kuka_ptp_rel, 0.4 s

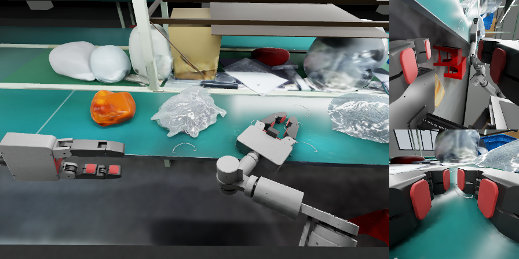R joints 133 -110 22 40 128 99 103, 743 -409 20, 73 -68 -4, -68 -73 -1, 28. L joints -94 -48 82 -96 -111 86 -16, 493 261 48, 19 -93 -33, 1 -33 94, 106. Torso joints 380. Base. Head 0 46. Camera 137 1 580, 69 0 -72, 1 -100 0

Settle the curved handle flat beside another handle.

R: PTP_REL {A1 0.02, A2 0.22, A3 -0.05, A4 0.80, A5 0.01, A6 0.15, A7 -0.33}
R: GRIP(28.0)
